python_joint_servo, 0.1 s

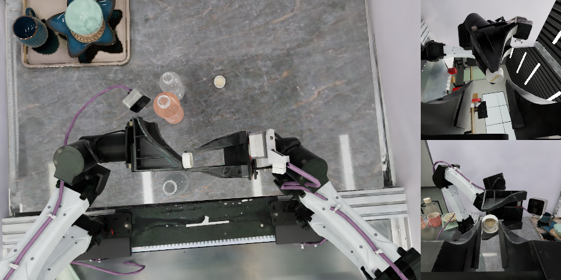R joints 35 64 35 61 -51 27, 174 -12 361, 0 94 33, 100 1 -2, 28. L joints -30 70 38 49 60 -107, 173 18 345, -1 -99 15, 4 15 99, 54. Camera 171 -45 931, 6 0 -100, -8 -100 -1
right.servo_j([0.603, 1.124, 0.616, 1.069, -0.895, 0.474])
right.gripper.move(0.028)
left.servo_j([-0.515, 1.228, 0.671, 0.861, 1.048, -1.872])
left.gripper.move(0.054)

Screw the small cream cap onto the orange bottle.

right.servo_j([0.603, 1.124, 0.616, 1.069, -0.893, 0.474])
right.gripper.move(0.000)
left.servo_j([-0.538, 1.247, 0.716, 0.837, 1.009, -1.841])
